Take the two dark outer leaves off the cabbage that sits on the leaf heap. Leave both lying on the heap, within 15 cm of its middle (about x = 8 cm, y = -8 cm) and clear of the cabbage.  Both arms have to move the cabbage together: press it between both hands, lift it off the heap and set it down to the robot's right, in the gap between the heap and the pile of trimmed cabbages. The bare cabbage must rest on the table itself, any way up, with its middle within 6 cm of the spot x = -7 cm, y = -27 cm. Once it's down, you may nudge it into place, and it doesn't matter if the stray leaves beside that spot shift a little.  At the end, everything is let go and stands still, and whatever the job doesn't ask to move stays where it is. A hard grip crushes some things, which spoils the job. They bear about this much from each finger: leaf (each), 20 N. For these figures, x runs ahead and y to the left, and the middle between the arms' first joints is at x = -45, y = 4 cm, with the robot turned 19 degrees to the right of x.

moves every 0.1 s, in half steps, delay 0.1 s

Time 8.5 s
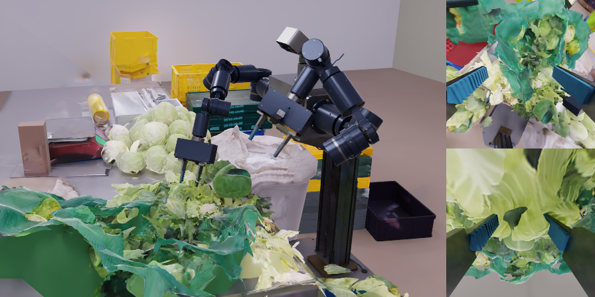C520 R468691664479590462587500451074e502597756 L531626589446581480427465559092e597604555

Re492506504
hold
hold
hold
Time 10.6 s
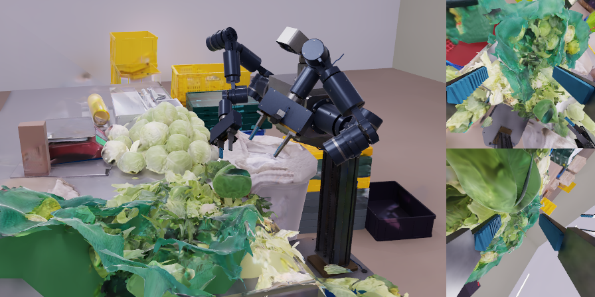C520 R510667686502546411555426462051e505569780 L531626589446581480427465559092e597604555

R581532510480502478492
R558540491488502485492e457578453
R536544477494502492492e469572457
R518534473498500495492
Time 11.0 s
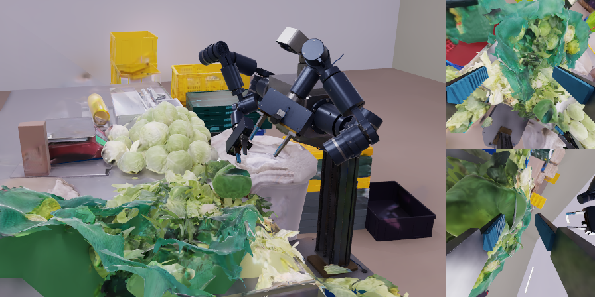C520 R522675685504537407546417469040e497581772 L531626589446581480427465559092e597604555

R509526476499498497492
R502514488500500500492
R501506496500500500492
R500500500500500500492
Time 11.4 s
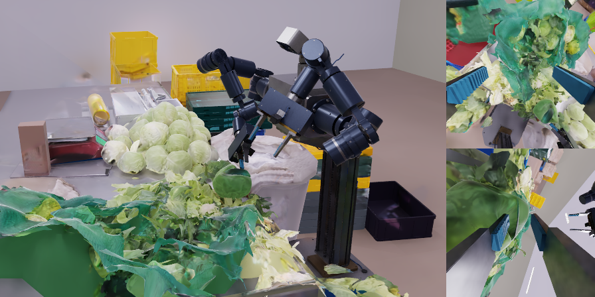C520 R523678682504536407545416470028e496587768 L531626589446581480427465559092e597604555

R502500501500500500492
R500500500500500500492
R500500500500500500492
R500500500500500500495
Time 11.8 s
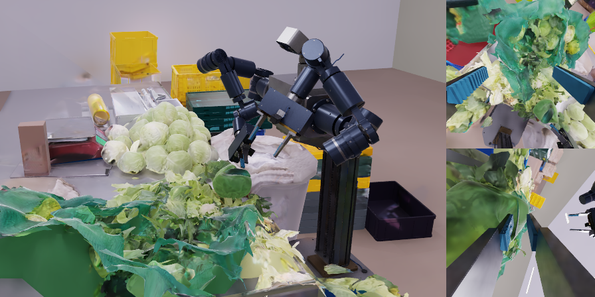C520 R523678682504536407545416470016e496587768 L531626589446581480427465559092e597604555

hold
hold
hold
R503506491
R506510483
